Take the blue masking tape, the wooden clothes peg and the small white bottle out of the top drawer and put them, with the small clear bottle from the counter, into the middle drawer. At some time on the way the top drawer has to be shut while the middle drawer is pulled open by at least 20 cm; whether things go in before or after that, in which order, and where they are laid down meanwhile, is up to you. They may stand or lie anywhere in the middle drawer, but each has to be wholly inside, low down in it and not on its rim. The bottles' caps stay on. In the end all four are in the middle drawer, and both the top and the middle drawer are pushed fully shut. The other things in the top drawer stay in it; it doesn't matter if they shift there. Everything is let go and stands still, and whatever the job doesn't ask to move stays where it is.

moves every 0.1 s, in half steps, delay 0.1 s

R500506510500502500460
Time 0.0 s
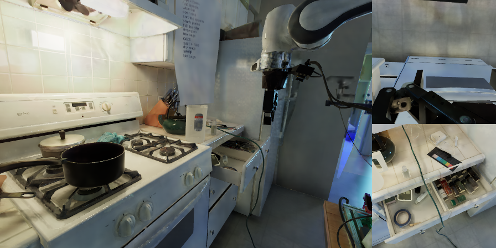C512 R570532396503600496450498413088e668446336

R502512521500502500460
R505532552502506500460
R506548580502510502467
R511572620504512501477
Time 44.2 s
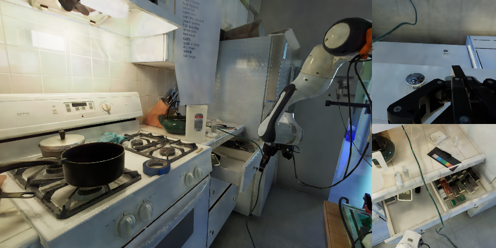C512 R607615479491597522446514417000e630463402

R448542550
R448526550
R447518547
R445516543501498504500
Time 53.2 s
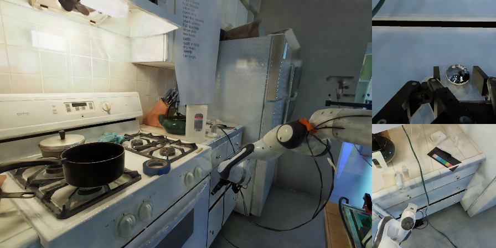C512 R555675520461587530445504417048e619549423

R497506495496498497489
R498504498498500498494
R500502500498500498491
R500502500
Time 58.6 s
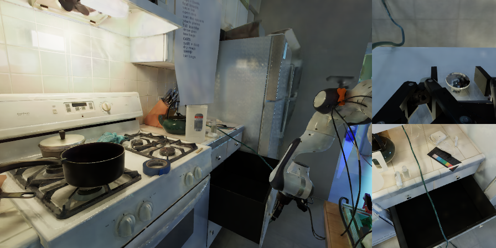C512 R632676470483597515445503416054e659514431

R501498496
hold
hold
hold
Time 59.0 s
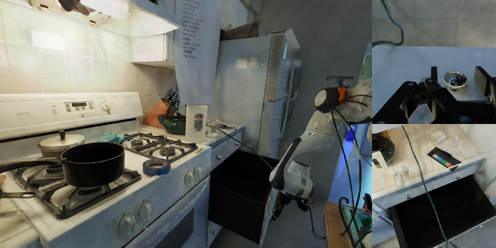C512 R632675470483597514446503416054e659513430

hold
hold
hold
hold
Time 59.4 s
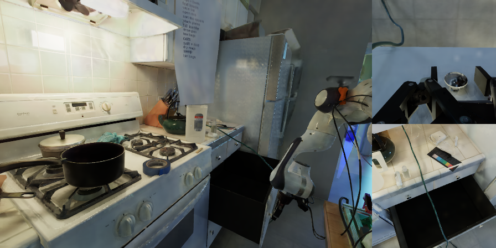C512 R632675470482597514446503416054e660511430

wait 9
R504492499
R509480496
R519444487492502497500
R528408479487506494500
R527354474468514484487
R524312470450522475487
R500280476441532469489
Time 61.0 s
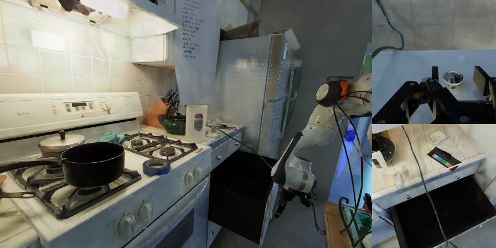C512 R637666467487599504443495418042e652500426

R471258482441538467500
R430264481454546471500
R415288474464552475500
R399326474481556482500
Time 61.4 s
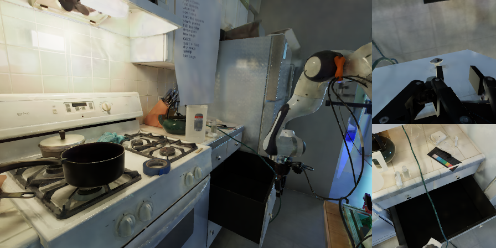C512 R628633467499598479428485432041e630476413

R388352478493556484500
R375368483502556488500
R365372484506556489500
R358370485506556489500
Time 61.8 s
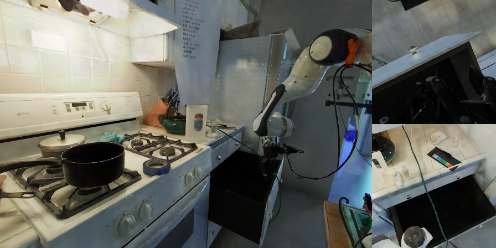C512 R609615467498598479413488453041e623465401

R358366486506556491500
R360364489504554491500
R361364495502554490500
R362366499502554490500
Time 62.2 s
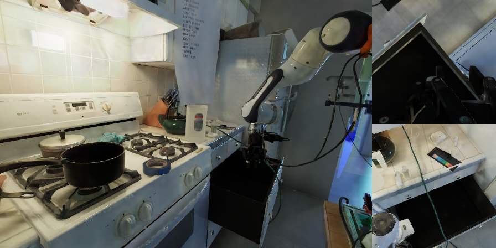C512 R585597466495598483403491476041e620458391

R361368503502554488500
R361372505502554488500
R359376507502556488500
R356384508500556488500
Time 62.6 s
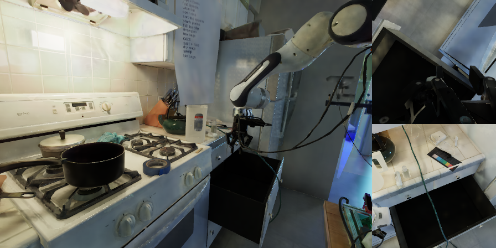C512 R562580466493599486400493501041e618456385

R354390508500556488500
R356410510500554488500
R357430513501554486500
R370474513499548486500
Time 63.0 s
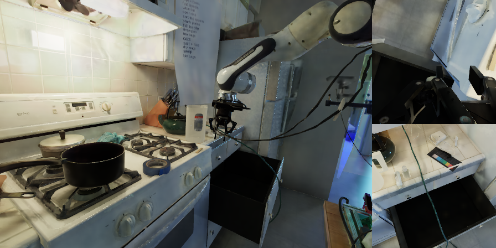C512 R539564465490599488404494526041e613458383

R382508511499542486500
R409538510498534487500
R431556508498526489500
R459550505499518492500
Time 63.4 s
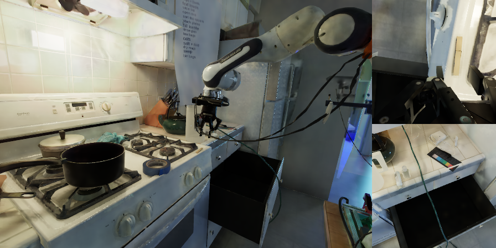C512 R524567465492599489409497541041e605464386

R475536506499512494500
R483516505501510496500
R487500506500508498500
R487492504500508498500
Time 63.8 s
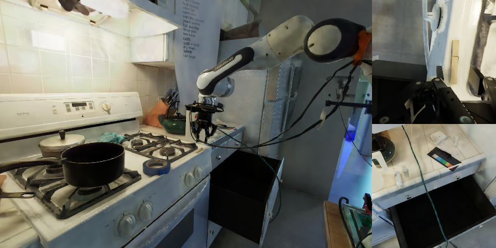C512 R522573466494599489410500543041e601467387

R489490502500508500500
R490492500500508498500
R492494501500508498500
R494496499
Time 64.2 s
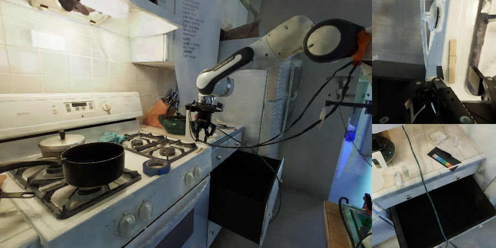C512 R522572466494599490411499545041e601468387

R496498497
hold
hold
hold
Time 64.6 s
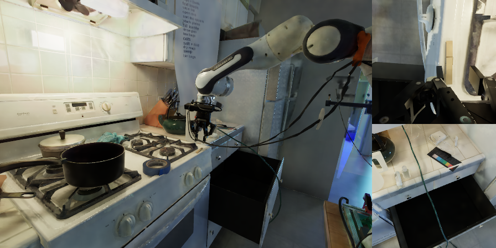C512 R520571466494599490412499547041e601468387

R504500501
R504500501
R504500503
R504500503
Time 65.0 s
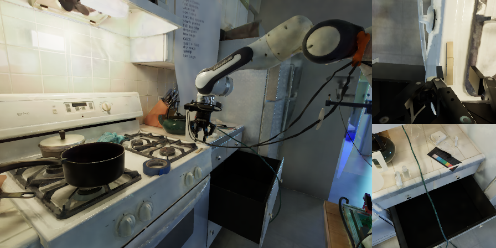C512 R521571466494599489412500547041e601468387

hold
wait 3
R502508500
R502514500500496500500
R502530500
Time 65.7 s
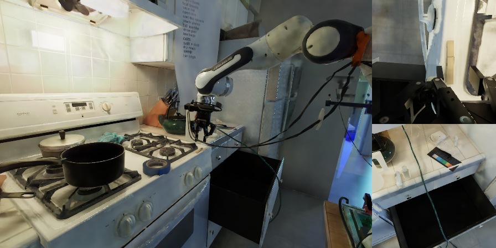C512 R521572466495599489412500547041e600468388

R502542500502494500500
R500546500502494500500
R498546502504492503500
R496540501503494505500
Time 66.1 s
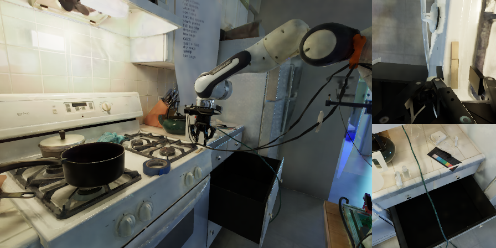C512 R522578465497599489411503546041e599470388

R496534501503494505500
R496524499503496505500
R496518499503496507500
R496510497503496507500
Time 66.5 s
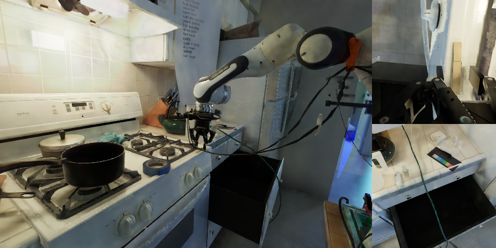C512 R522581466498599489411503546041e598472389

R496506497503496507500
R496504497501496506500
R496504497501496506500
R496504497501496506500
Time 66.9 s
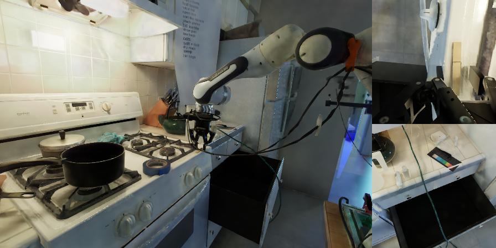C512 R521582466497599490411502545041e598472389

R499504496501496506500
R499502494
R501498494
R501492494497500504460
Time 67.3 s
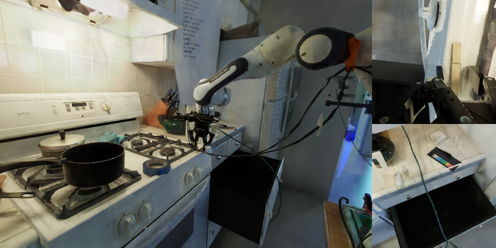C512 R521584466496600491410501543041e598472389

R501490496497502504460
R501490496498502502462
R501494496500500500472
R501498496500500500482
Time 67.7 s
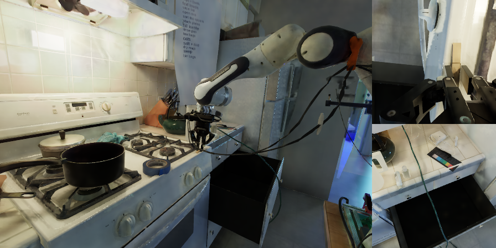C512 R521582466495599490410499544010e599471389

R500502498500500500491
R500504500500500498491
R500502502500500498491
hold
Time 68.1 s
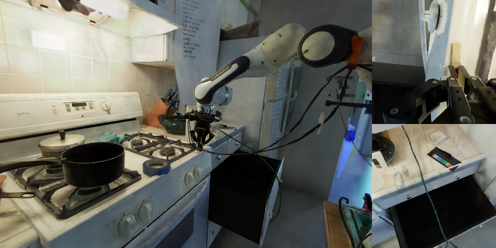C512 R521582465495599490410499544010e599471389

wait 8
R501502504
R501502504
R501502504
R502504502
hold
hold
hold
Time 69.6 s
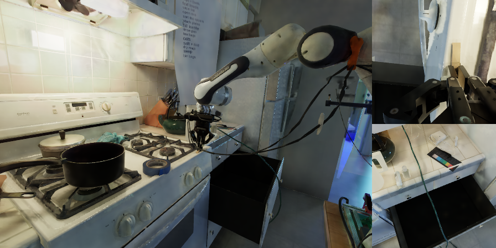C512 R521582466495599490410500544010e598471389

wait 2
R502488500
R504476503
R519456508
R533438510
R575442514497500504491
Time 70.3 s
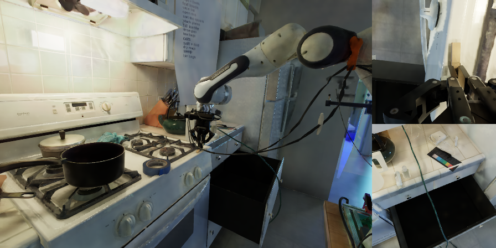C512 R522580467496599490410501544010e600470389

R611452514495500505491
R643492518495496507491
R660530517492496509491
R651576519492494511491
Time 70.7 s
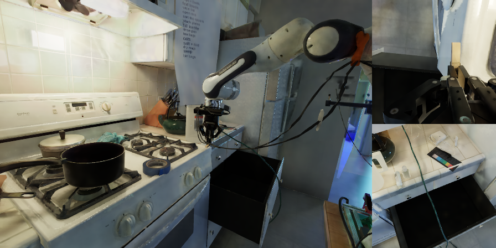C512 R539577473497599488410503544010e605467390

R634608522494496513491
R613632529495496515491
R597646536498496514491
R583656546498496514491
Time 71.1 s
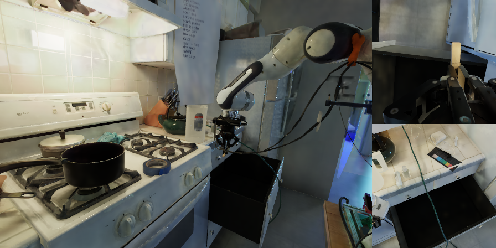C512 R561594478495599484410503543010e609469396

R572662550498496514491
R563666554498496514491
R554668561498496512491
R547672565500498512491
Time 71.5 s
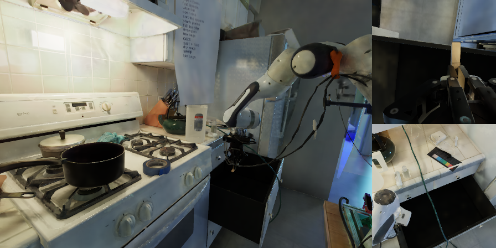C512 R573616483494598481409503541010e609479406

R543674567500498512491
R542678569499498514491
R544678573499500514491
R540680570499500514491
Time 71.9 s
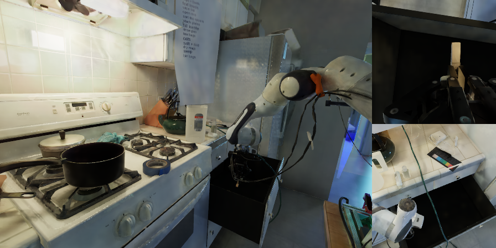C512 R585644490494597478408503540010e610501418

R537682568502500513491
R522676549506498511491
R509670530509496508491
R491654515513494506491
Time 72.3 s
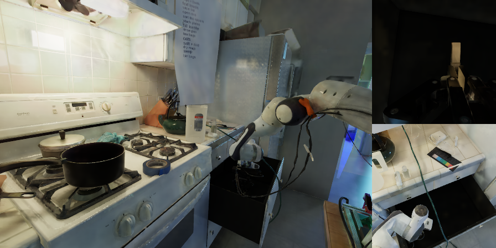C512 R592667495494597477408503539010e614521424

R483640505515494505491
R479618504516496503491
R483602505516496503491
R484580511513498504491
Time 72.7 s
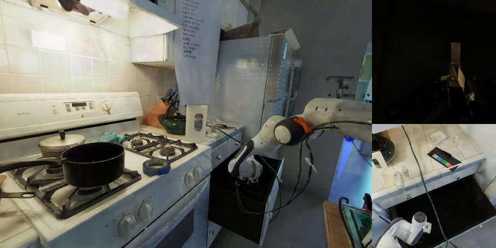C512 R592689492496598481407503536010e615541423

R489566516511500504491
R492546521509502504491
R494532523508504503491
R498518522506506503491
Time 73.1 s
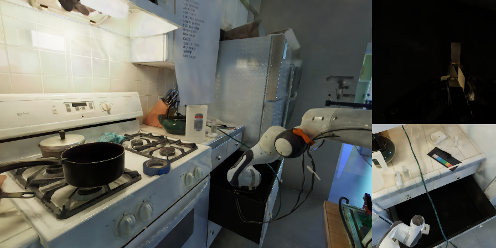C512 R591698491496598483406502534010e615550421

R500508520506506503491
R501502516504506503491
R503500515504506503491
R504498513502506502491
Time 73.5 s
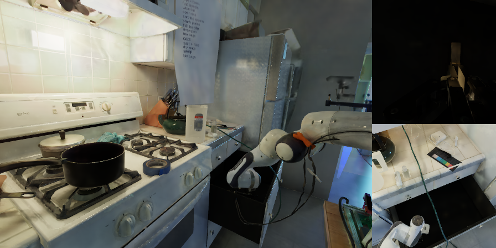C512 R590699492495599484406501534010e616553420

R504498511502506502491
R504500509
R501500506
R498500502502502502531
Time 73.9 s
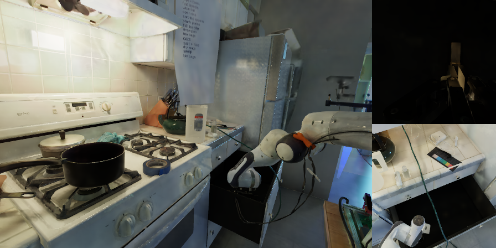C512 R591699494495599485407500536010e616553420

R494500499500502502531
R494500499500500502530
R494500499502500502520
R498500500502500502511
